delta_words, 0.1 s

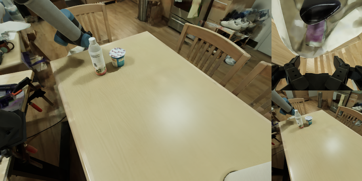R -397 546 973, 2 81 59, -100 0 4, 75. Camera 530, 0 78 63, 100 0 0

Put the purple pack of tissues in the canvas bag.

R up 1 near 1 tipaway 0 open 1
